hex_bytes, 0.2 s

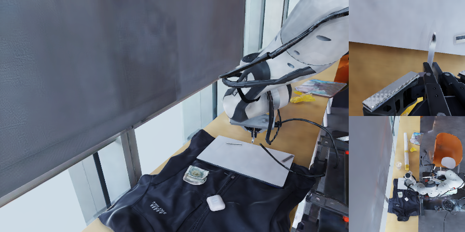R 278 448 773, 17 93 32, -90 1 45, 6. Camera 514, -3 41 91, 100 7 0

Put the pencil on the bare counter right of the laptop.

75973184083380A8AEFFF
